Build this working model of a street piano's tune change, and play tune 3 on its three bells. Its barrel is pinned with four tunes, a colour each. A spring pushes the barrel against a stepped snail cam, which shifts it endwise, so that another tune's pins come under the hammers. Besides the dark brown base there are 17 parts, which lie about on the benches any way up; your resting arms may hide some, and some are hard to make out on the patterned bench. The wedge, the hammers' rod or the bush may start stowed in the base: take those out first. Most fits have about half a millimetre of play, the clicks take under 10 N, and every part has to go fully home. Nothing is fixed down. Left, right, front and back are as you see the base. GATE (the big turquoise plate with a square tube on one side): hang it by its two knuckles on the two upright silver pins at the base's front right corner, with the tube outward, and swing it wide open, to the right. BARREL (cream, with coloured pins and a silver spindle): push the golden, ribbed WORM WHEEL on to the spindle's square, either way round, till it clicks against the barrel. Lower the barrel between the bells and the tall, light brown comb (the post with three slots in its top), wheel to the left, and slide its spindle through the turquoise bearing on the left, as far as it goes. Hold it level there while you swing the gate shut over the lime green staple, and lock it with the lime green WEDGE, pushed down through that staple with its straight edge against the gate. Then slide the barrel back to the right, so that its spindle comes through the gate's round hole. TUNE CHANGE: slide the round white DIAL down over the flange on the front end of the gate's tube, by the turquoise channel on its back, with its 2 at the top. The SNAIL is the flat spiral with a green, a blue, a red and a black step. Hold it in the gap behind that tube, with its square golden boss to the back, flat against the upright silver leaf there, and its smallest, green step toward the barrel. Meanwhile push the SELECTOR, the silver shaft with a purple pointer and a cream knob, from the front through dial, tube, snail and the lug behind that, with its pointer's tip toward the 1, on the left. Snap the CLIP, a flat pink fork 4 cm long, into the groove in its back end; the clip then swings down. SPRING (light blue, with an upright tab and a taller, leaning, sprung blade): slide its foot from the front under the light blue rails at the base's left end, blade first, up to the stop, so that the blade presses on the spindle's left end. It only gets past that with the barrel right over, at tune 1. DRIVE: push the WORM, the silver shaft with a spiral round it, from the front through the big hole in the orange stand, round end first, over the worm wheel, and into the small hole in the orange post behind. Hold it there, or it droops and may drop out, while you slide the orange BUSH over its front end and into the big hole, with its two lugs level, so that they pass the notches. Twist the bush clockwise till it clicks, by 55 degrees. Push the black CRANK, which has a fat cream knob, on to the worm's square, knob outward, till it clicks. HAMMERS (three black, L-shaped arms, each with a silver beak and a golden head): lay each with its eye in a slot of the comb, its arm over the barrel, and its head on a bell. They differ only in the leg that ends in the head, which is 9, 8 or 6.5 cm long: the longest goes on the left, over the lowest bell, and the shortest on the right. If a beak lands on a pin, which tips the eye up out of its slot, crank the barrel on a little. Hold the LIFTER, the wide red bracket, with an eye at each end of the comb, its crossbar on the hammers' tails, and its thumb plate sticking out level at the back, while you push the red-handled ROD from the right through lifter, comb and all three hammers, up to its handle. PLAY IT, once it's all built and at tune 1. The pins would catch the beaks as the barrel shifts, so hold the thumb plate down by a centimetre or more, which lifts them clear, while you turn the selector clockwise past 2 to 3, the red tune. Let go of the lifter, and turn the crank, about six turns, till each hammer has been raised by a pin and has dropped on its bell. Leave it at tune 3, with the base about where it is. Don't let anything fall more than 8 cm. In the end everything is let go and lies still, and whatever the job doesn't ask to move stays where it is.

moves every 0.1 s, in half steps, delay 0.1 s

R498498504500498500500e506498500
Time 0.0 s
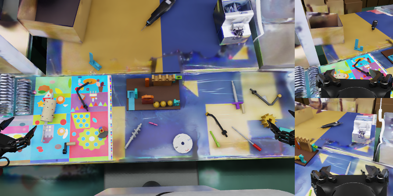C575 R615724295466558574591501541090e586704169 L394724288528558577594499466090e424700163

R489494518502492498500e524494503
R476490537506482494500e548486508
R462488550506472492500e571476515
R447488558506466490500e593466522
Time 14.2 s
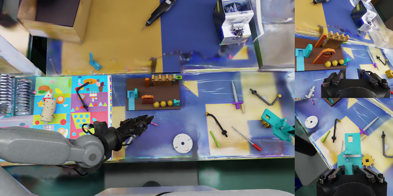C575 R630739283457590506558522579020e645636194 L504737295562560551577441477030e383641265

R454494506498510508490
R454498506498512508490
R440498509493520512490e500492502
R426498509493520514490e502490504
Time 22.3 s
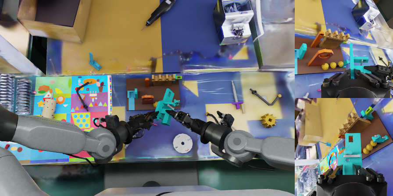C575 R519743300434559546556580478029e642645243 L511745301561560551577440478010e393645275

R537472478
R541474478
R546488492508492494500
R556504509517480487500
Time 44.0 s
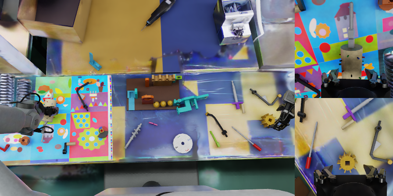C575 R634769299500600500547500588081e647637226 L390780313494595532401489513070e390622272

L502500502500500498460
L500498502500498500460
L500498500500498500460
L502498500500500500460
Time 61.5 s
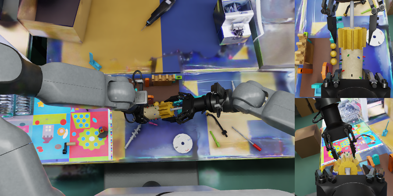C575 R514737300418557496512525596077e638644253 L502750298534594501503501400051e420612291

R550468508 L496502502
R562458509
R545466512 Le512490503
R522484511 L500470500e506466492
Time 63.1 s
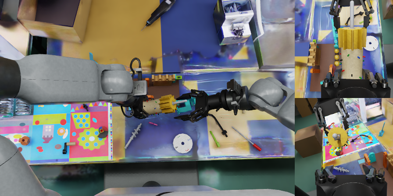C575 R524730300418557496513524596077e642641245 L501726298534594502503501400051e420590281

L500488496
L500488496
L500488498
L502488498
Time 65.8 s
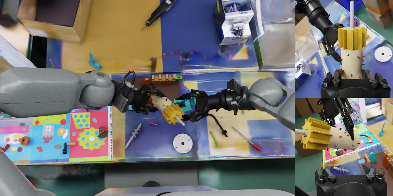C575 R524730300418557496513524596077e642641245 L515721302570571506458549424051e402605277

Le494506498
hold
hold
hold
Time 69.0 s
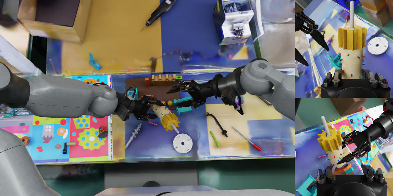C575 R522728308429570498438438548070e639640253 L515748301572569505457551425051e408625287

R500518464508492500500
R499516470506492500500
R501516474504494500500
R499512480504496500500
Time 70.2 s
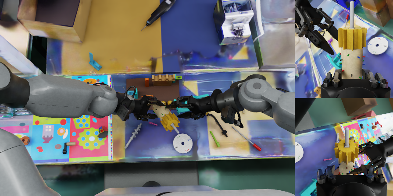C575 R522734298430571498433434534070e641641247 L515748301572569505457551425051e408625287

R498504496
R498504496
R500504496
R500502496
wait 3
R486514499
R478524499
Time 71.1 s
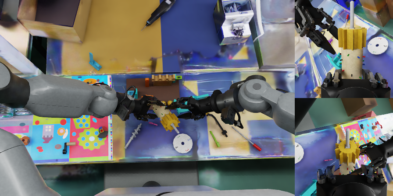C575 R521735298429571498433434534070e641641248 L515748301572569505457551425051e408625287

R476524495
R480520497
R484516499
R488514499
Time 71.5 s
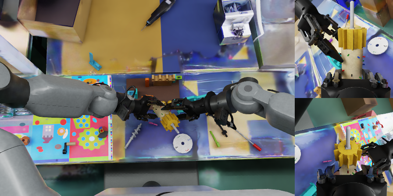C575 R517739298429571498433434534070e639643252 L515748301572569505457551425051e408625287

R490510500
R492508500
R492508500
R492508500
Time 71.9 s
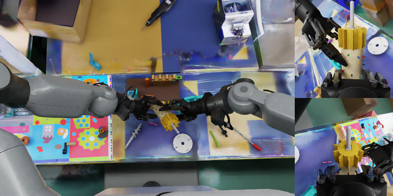C575 R515741297429571498433434534070e638644254 L515748301572569505457551425051e408625287

R492508500
R492508500
R496506500
R498502500502500498460
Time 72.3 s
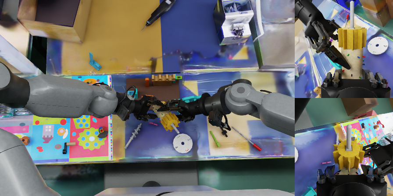C575 R514742297429571498433434534070e637645255 L515748301572569505457551425051e408625287

R500500502502500498460
R498498500500500500460
R500498500500500500460
R500498500500500500460
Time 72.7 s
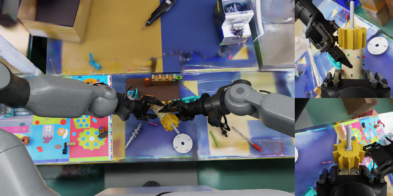C575 R514742297430571499433434534050e637645256 L515748301572569505457551425051e408625287

R500500500500500500460
hold
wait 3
L500500500500500500514
L500500500500500500510
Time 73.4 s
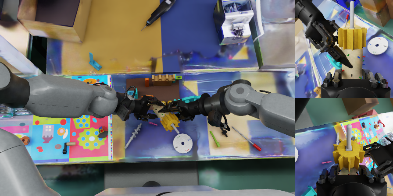C575 R514742297430571499433434534050e637645256 L515748301572569505457551425051e408625287

L500500500500500500508
L498502500
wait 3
L484488499
L470474499
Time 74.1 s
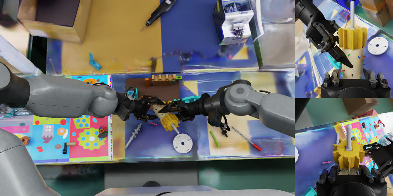C575 R514743297430571499433434534050e637645256 L515747301572569505457551425059e408624286

L464466498
L466466494
R500468502 L476480493502494492511
R500438502 L488494491505488484511
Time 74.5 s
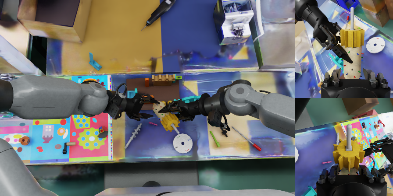C575 R514742297430571498432435534050e637644255 L509741301573568507458552426061e401620282

R500422506 L491506484503486480507
R502422506 L491506484501486478500
R502422506 L489506483501484480500
R498418508 L489510483503484482500
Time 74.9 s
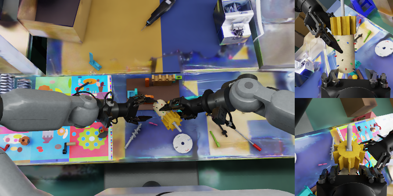C575 R514729296431572497432436535050e640640251 L507739301582555518475561425070e394626276

R494440510 L491516482498492492500
R500448508 L495510488
R502440502
R500428506
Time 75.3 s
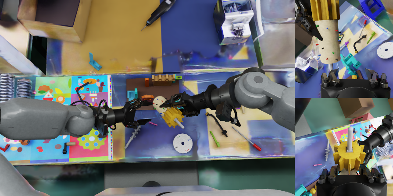C575 R514717297430571498432435535050e641637248 L506741299583551522482562424071e391631274

R502452506
R502462506
R502462504
R500462504
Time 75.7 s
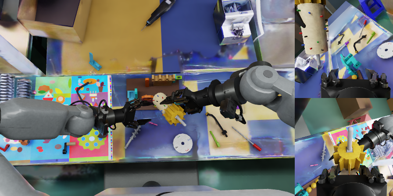C575 R514707297430571498432435534050e642635246 L506741299583551522482562424071e391631274

R502470504
R502476502
R502480504
R502484502
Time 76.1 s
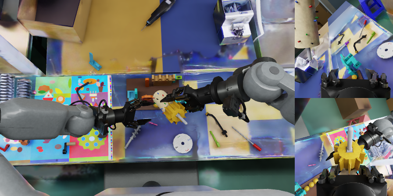C575 R514701297430571498432434534050e642634246 L506741299583551522482562423071e391631274

R502486502
R500488502
R500488504
R502488502
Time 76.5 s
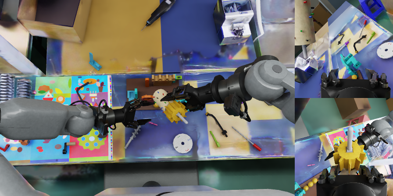C575 R514699297430571498433434534050e642634245 L506741299583551522482562423071e391631274

R502490502
R500494502
hold
hold
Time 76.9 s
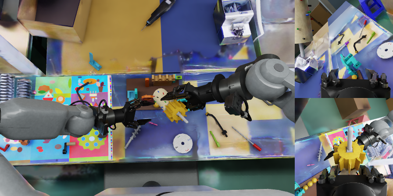C575 R514697297430571498433434534050e642634245 L506741299583551522482562423071e391631274

hold
Re500498496
R498500498498502502490e502494494
R496504492496506504490e502488492
R496504490494508506490e505482488
R496502490494510508490e505478484
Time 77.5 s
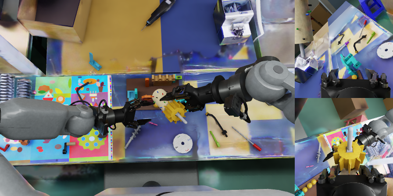C575 R513698296428570499435434537050e643632244 L506741299583551522482562423071e391631274

R498502496492512510490e505476482
R498502494491514512490e505476480
R500502498491518512490e505476476
R502500500491518512490e505478474
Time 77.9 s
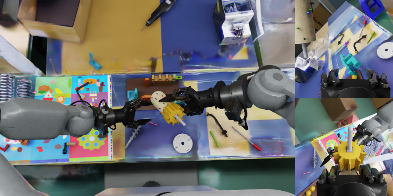C575 R512698295423564502444431547050e643627241 L506741299583551522482562423071e391631274

R504496504491518512490e505480474
R506496506491520514490e505484472
R506494508493520514490e505486472
R506496508496518510490e505490476
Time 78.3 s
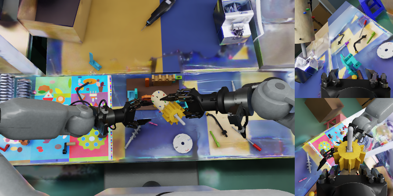C575 R512697296418556509458430558050e644624236 L506741299583551522482562423071e391631274

R506496508496514508490e503494480
R504494506496510508490e503496486
R504496504498508506490e502498490
Re500498494
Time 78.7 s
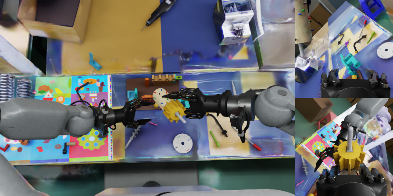C575 R513696298416552515468430563050e645622233 L506741299583551522482562423071e391631274

hold
hold
hold
hold
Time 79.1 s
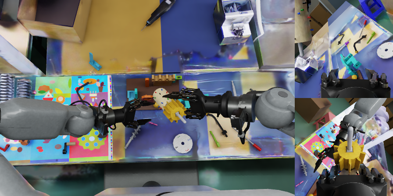C575 R513696298416551516469429564050e645622233 L506741299583551522482562423071e391631274

R500530500
R500560500
R502584494
R502556492
R502556492
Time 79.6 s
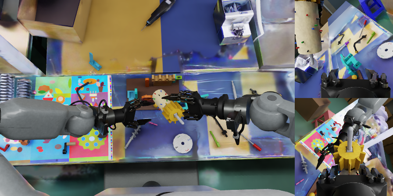C575 R513706298415551517470429563050e642620241 L506741299583551522482562423071e391631274

R500562498
R502582494
R500584492
R500584492
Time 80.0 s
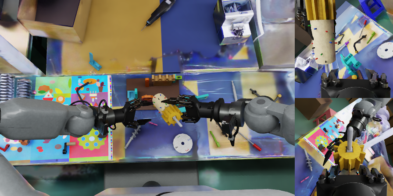C575 R513718299415550518471428563050e639620250 L506741299583551522482562423071e391631274

R500576492
R502558492 L504496498
R510560490496498494490 L512488497
R514564491496498492490 L516482497502502494500
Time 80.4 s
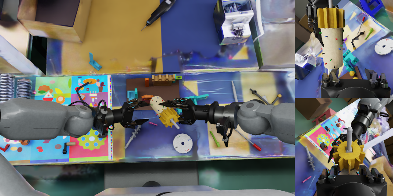C575 R511726299414548517472427563050e635624259 L503744299581554522481561423068e391631273

R516568491496500492490 L522478497502504492500
R515564487496498492490 L526472497502504492500
R511558480494496492490 L528468497502504490500
R513556483494498490490 L532464499502504490500
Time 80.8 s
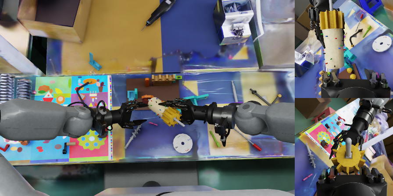C575 R511731300414547518473426562051e633626263 L501747299580555522481560422067e391631273

R515556483496498490490 L534462500503504488500
R517556483496498490490 L536460500505504488500
R519558483495498488490 L538458500505504488500
R519560483495498488490 L538456500505504488500
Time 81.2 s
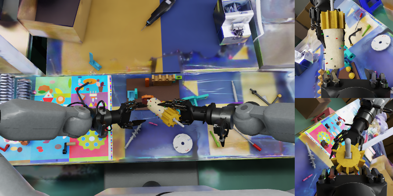C575 R510732300413546518474426562051e632627265 L500748299580556522480559422066e390631273

R519562483495498488490 L538456498505506486500
R519562483495498488490 L540454498505506486500
R519560483495498488490 L540454498503504486500
R500500500500500500460 L544448498505504486500
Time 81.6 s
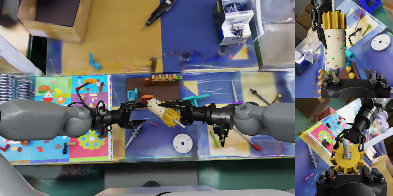C575 R511734300413547518474426562053e632628265 L500747299580556522480560422067e390631273

R500500500500500500460 L538458498505504488500
R506504496498500498460 L540458494503506488500
R504510490 L537464490502506490500
R506508490 L537466488502506490500
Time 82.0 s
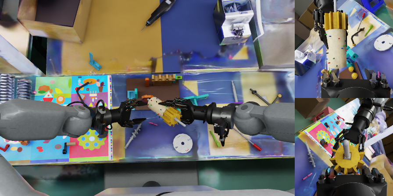C575 R511733301413546519475426562052e632628265 L501746300580555524482561423067e390631273

R506508490 L535466488500506490500
R504500490 L535468488500506490500
R502502490 L533470487500506492500
R502506492 L531472489502506492500
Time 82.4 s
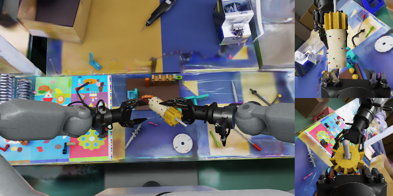C575 R512732301413546519475426562052e633627264 L502745300581554524482561423068e390631273

R500508492 L529474489502506492500
R500508490 L529474489500506492500
R500508490 L529474489500506492500
R500508490 L529474489500506492500
R500508492 L529474489500506492500
R500508492 L529474489500506492500
R500508492 L529474489502506492500
R500508492 L517470489502506492500
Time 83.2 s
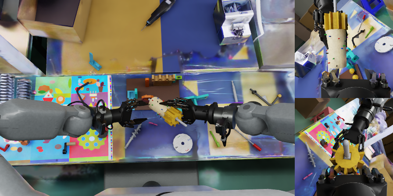C575 R512732301413546519475426563052e633627263 L502745300581554523482561423068e390631273

R500508492 L505464488500506492500
R500512492 L495454486498504498500
R506518494 L489450487500504504500
R510520498 L506450490497506512506
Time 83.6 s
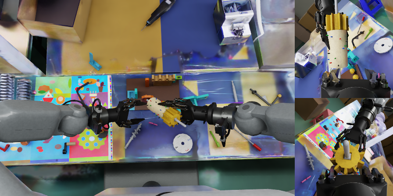C575 R510730300412545518475426562052e633627263 L499741299581554522480560423068e388627270

R512520501 L526454495495508518506
R502504498 L520472507495506526500
L518476509495506528500
L518476509495506528500
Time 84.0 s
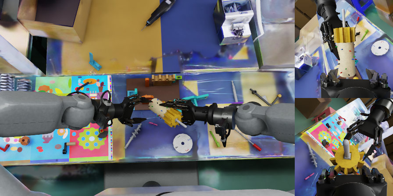C575 R512733300414547518473427563052e633627263 L503732298574566516469553421074e392616271

L518476511495506528500
L518474511495506528500
L517474513497506528500
L515476517497506528500
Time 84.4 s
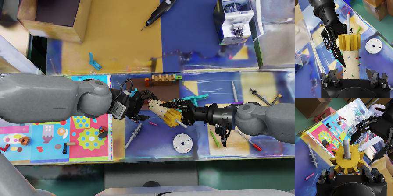C575 R512733300414547518473427563052e633627263 L507727299560580509456542421074e403604277

L515476517495504528500
L507484516499502516500
L501496514
L492506506
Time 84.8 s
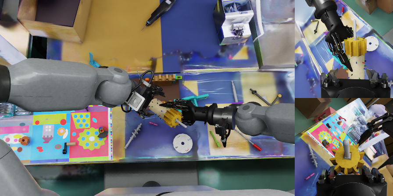C575 R512733300414547518473427563052e633627263 L511722300549587505448534422074e413597280

L492506506
L492506506
L492506504
L494504502
L496502502
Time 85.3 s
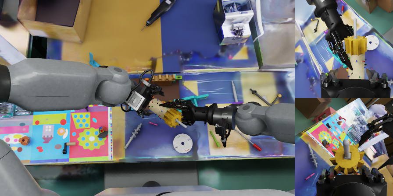C575 R512733300414547518473427563052e633627263 L510723301548587505448533421074e413597280

hold
hold
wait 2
L496514500498498502500
L494526500498496502500
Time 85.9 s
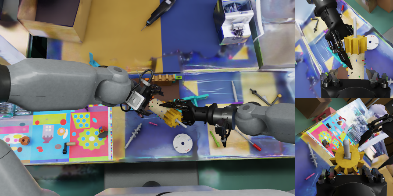C575 R512733300414547518473427563052e633627263 L510723301548588505448533421074e413597281

L494528500
L496516500
L498512502500498500500
L500512502500496500500
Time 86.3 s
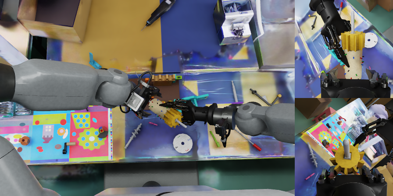C575 R512733300414547518473427563052e633627263 L508728301547588505449532420074e413599282

L498514500
L498510500
L498510500498498502500
L498510500
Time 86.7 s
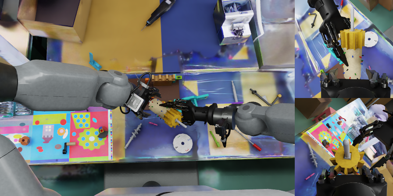C575 R512733300414547518473427563052e633627263 L508730301546588506451531419074e414601283

L498510500
L498508502
hold
hold
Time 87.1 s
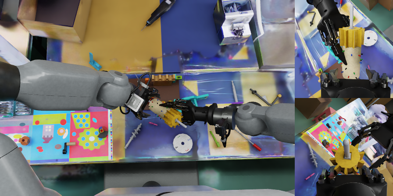C575 R512733300414547518473427563052e633627263 L507732301546589506451530418074e414602284

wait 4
L506508500
L510518500
L508512500
L506510502
